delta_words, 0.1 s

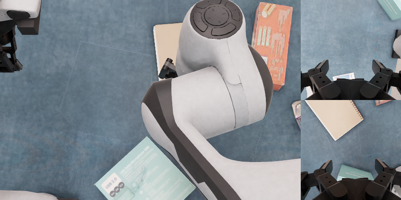R 87 802 255, 0 100 -1, 89 -1 -46, 85. L -249 702 322, 1 100 -1, -1 -1 -100, 85. Camera 1020, 0 96 29, 100 0 0

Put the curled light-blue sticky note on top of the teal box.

R right 1 up 1 near 2 tipaway 0 open 1
